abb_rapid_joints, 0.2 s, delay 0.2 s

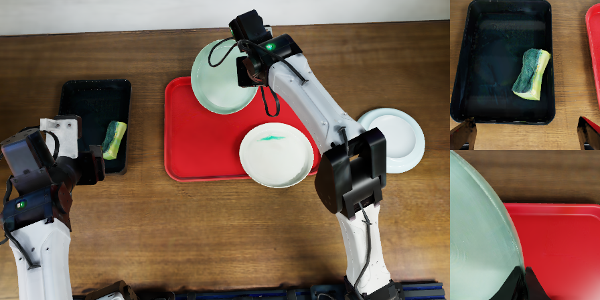R joints 24 132 123 -58 15 22, 514 -63 136, 46 -8 -88, 0 -100 9, 3. L joints 19 63 50 -35 12 15, 306 319 194, 67 1 -74, 2 -100 0, 72. Camera 24 33 901, 36 -1 -93, -4 -100 -1
T_ROB_R: MoveAbsJ [24.5,132.1,123.4,-58.0,15.3,22.4], vmax, fine, tool0;
T_ROB_R: g_MoveTo 3.5;
T_ROB_L: MoveAbsJ [19.4,63.1,50.1,-35.5,12.2,14.7], vmax, fine, tool0;
T_ROB_L: g_MoveTo 72.0;

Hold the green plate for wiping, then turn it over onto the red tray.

T_ROB_R: MoveAbsJ [35.5,133.7,130.7,-56.0,40.4,4.8], vmax, fine, tool0;
T_ROB_R: g_MoveTo 0.0;
T_ROB_L: MoveAbsJ [22.6,49.0,35.1,-31.7,1.3,1.8], vmax, fine, tool0;
T_ROB_L: g_MoveTo 71.8;
